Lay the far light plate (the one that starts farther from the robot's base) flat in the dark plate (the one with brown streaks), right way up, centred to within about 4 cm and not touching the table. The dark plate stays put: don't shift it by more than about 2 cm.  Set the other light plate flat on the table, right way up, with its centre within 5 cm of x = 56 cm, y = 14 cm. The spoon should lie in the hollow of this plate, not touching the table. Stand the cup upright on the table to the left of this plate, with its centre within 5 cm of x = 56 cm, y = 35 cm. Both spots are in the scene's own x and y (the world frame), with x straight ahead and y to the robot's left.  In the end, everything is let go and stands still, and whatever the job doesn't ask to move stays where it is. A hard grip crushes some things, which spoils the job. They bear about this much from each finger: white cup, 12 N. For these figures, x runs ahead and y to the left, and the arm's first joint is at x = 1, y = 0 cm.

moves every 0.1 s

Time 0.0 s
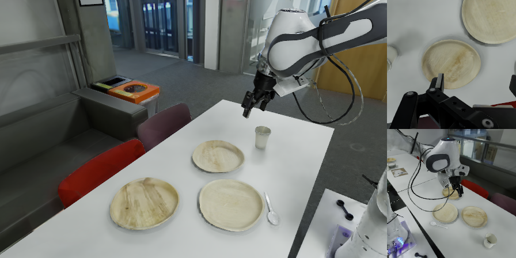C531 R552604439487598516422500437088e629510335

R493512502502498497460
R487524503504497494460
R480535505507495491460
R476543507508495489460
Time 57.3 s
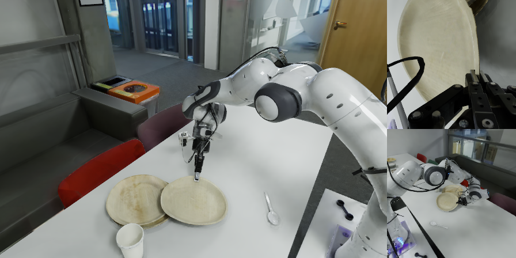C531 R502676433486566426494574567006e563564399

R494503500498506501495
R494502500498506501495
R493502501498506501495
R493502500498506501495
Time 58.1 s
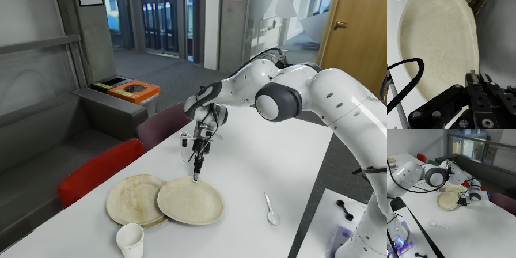C531 R500677433481564425497576565006e564564400

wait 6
R500502499
R501505499
R501507499
R501508498
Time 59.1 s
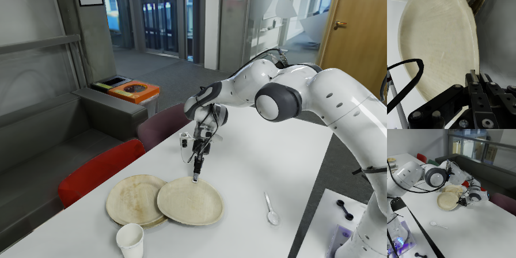C531 R500678433481564425497576565006e564565400

R501507497500499500514
R502505497500499500514
R502503498501499500513
R502503499501499500505
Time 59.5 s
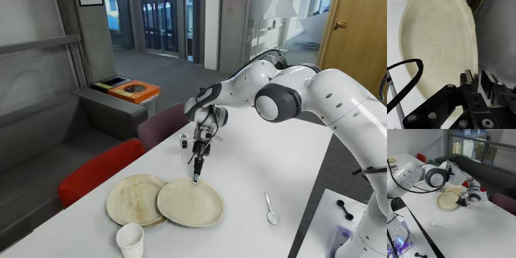C531 R500679432481564425497576565019e564565401

R501502499
R501502499
R501502499
R501502499
R501502499
R502501499
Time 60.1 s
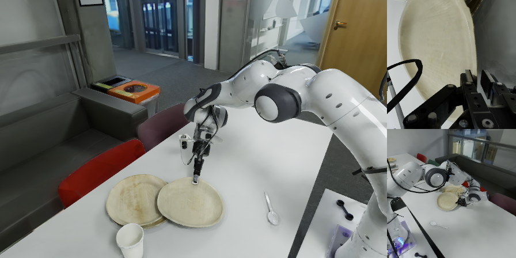C531 R500679432481564425498576565019e564565400

R502500500
R502500500
R502499501
R502499501
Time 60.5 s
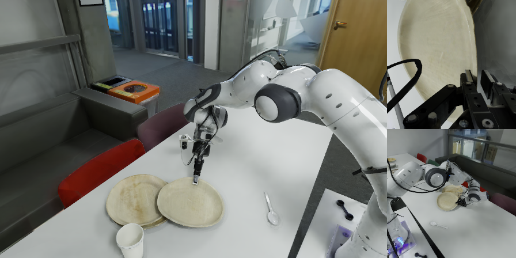C531 R500679432481564425497575566019e564565400

hold
hold
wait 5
R502495502
R502492503
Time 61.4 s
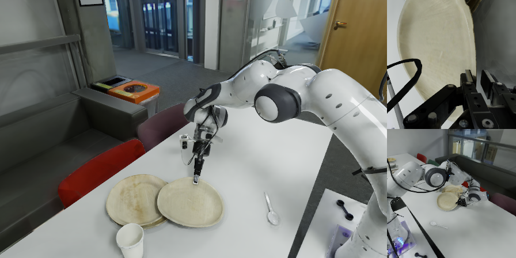C531 R500679433481564426497575566019e564565400

R505483514
R508475523
R520471524501493502537
R531470523503487504537
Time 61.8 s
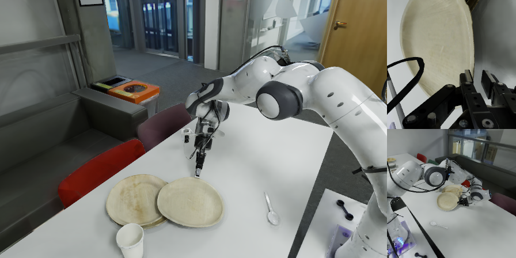C531 R504674438483566427494573568025e565563400

R526478515502489504535
R530484506504486505526
R536489497505482506518
R543492490506478506509
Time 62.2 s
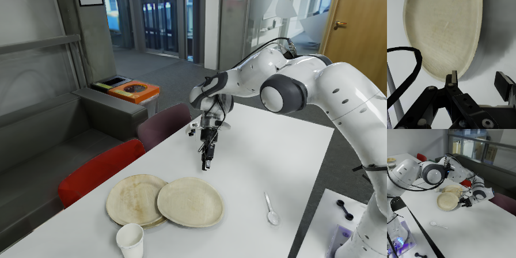C531 R513669441490570429479568570056e568558400

R546493487508477507500
R547494486510477508500
R547494484511477508500
R547493482511477508500
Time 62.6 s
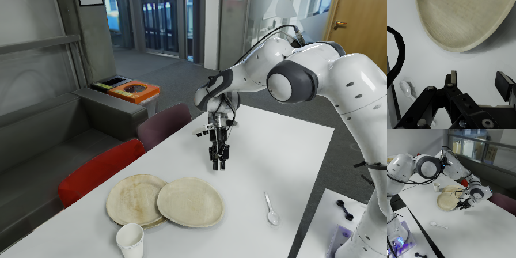C531 R527669439501576435457559568056e570548395

R547493481511477508500
R546493478510477508500
R546494477510477509500
R544495474511477509500
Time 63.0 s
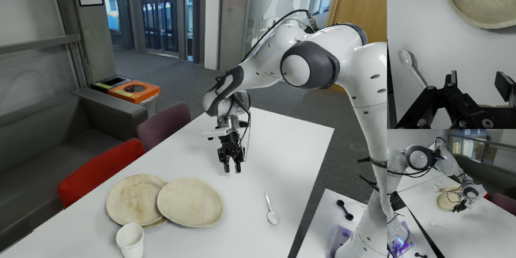C531 R540668434509582444437548561056e574536387

R542496471511477509500
R539495468511477509500
R537494466511477509500
R535494466512477509500
